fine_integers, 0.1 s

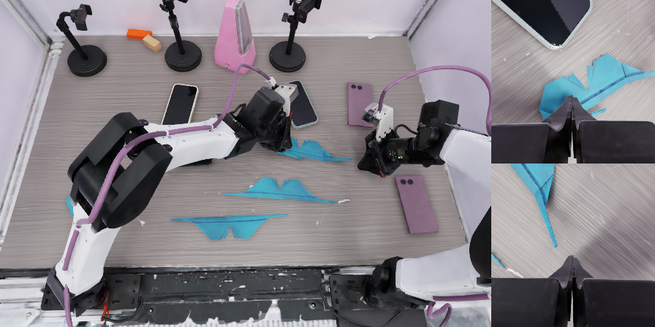R 294 -317 34, 34 49 -80, 64 -75 -18, 0. L 360 -135 21, 38 -65 -66, -50 -75 44, 0. Camera 15 -13 709, 38 -1 -92, 0 -100 1
29383,-31654,3378,-25327,-8496,-7125,0,36050,-13502,2109,23626,-4892,7299,0

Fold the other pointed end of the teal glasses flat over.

30007,-30995,3532,-25286,-5083,-8286,0,35765,-12955,1444,23874,-4948,7140,0
